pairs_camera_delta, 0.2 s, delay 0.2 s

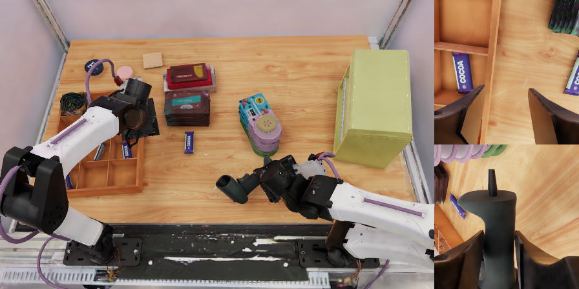R 120 85 924, -12 -27 95, 46 84 30, 35. L -210 -34 986, -6 -2 100, 98 -19 5, 49. Camera 936, -3 -48 -88

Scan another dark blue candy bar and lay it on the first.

R: position x=+0 y=+0 z=+0 rotation rx=+0.0 ry=+0.1 rz=+0.0 grip=-35 | L: position x=-45 y=+13 z=+1 rotation rx=-1.4 ry=+1.9 rz=-1.5 grip=+1
